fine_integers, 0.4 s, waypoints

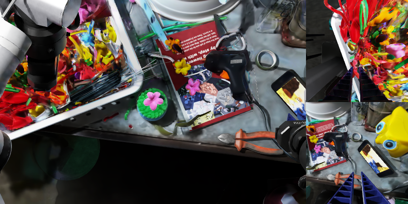R 346 -173 166, 56 12 -82, 20 -98 0, 17. L 341 354 139, -36 15 -92, 93 17 -34, 16. Camera 178 100 1062, 17 3 -98, 15 -99 0
34645,-17287,16617,-29201,-3004,-9244,1717,34085,35393,13950,-18043,-20806,1781,1556

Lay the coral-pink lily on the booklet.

34636,-17274,16601,-29210,-3005,-9233,1798,34501,34229,15438,-18770,-20253,1541,832
